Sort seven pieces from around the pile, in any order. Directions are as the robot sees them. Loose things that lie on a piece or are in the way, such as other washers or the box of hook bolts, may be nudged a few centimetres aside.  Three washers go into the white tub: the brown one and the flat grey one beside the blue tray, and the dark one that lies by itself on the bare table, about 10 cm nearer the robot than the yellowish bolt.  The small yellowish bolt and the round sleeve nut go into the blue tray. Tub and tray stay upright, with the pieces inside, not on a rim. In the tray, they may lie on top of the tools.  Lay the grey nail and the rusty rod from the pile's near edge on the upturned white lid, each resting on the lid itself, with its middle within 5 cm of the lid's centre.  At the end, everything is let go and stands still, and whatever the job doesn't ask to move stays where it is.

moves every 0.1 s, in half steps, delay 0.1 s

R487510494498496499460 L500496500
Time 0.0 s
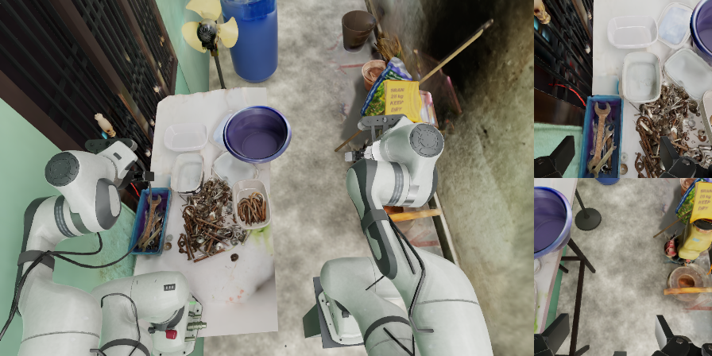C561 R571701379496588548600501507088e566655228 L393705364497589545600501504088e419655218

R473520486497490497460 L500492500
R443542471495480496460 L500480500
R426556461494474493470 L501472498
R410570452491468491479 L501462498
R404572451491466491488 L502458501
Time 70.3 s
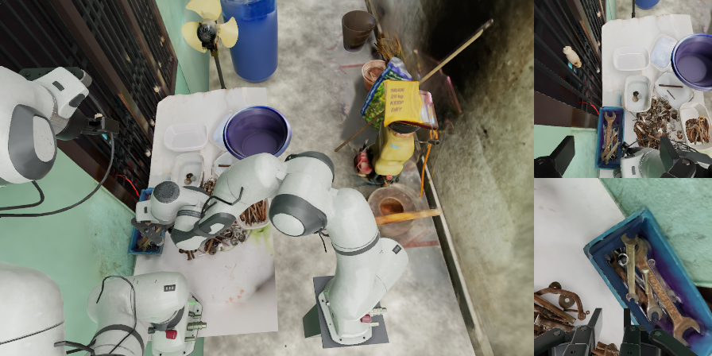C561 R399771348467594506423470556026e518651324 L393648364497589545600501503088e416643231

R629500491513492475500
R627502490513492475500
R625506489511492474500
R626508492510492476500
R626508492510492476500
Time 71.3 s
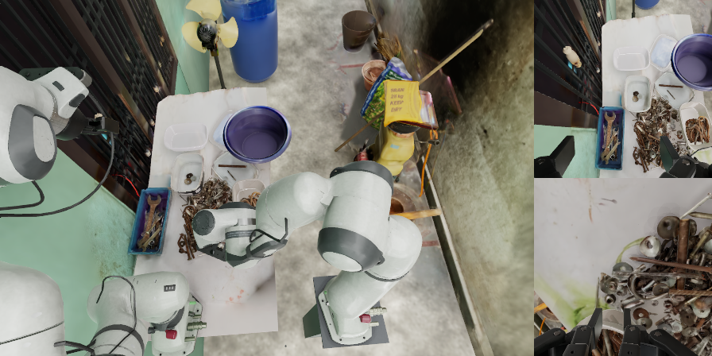C561 R465777345512596526408500539026e538633305 L393648364497589545600501503088e416643231

R513574534523500493500
R507566534518502493500
R497528523512500499500
R493506506
R496494500
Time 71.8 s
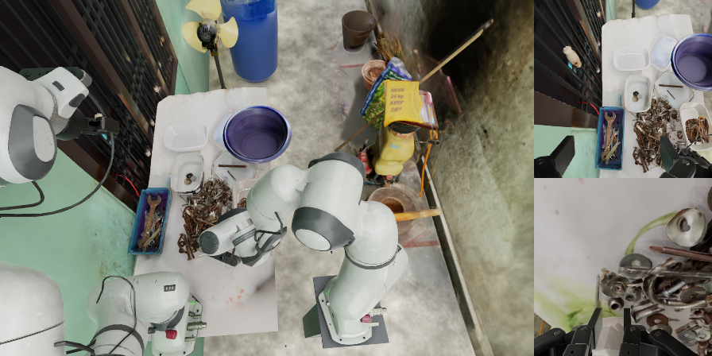C561 R470792351517590540408500539026e529639314 L393648364497589545600501503088e416643231

hold
hold
R496502500
hold
hold
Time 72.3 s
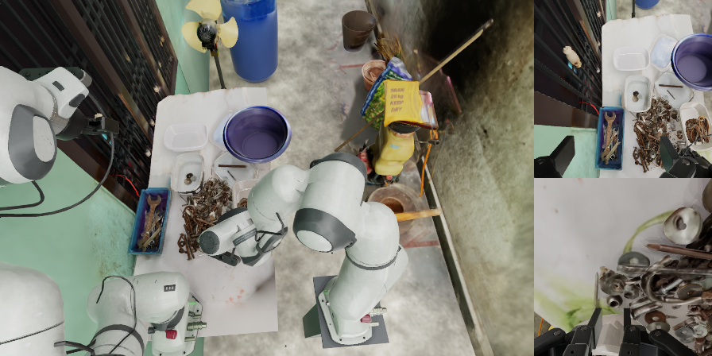C561 R470791351517590541408500539026e529639314 L393648364497589545600501503088e416643231

hold
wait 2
R505508504
R509518510
R508522512
R503518508
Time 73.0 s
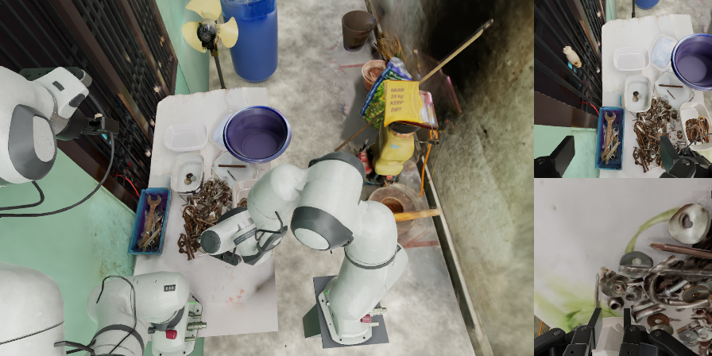C561 R471793352517590540408500539026e528640315 L393648364497589545600501503088e416643231

R500510504
R499510502
R498512504
R499512502
R499506502
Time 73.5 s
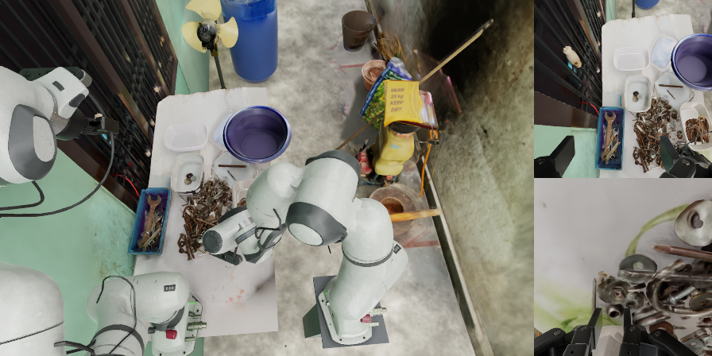C561 R471796353517590540408500539026e527642317 L393648364497589545600501503088e416643231

R500500500
hold
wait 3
R500502500
hold
R501504498
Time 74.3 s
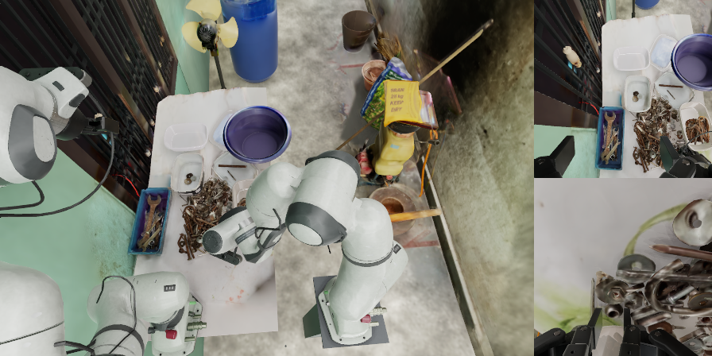C561 R471796353517590540408500539026e527642317 L393648364497589545600501503088e416643231

R501506498
R501506498
R501506498
R501506498498500499474
R501506498498500499474
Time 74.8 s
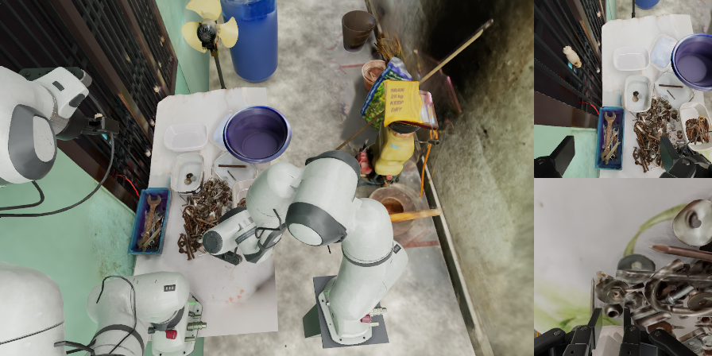C561 R471796353517590541408500539024e527642317 L393648364497589545600501503088e416643231

R501506498498502499478
R499504497498502499482
R499500497498500499482
R499496497500500500482
hold
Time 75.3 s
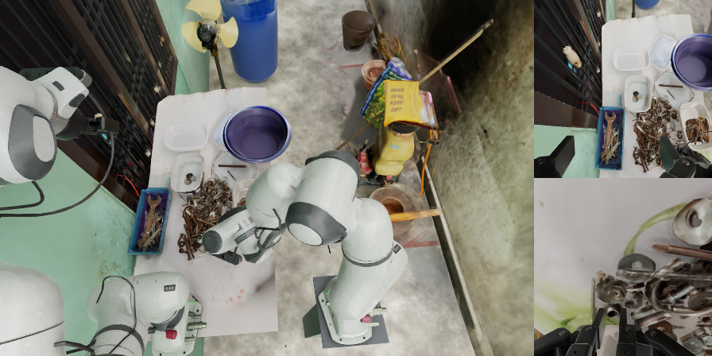C561 R471796353517590540408500539018e527642317 L393648364497589545600501503088e416643231

hold
hold
hold
hold
hold
hold
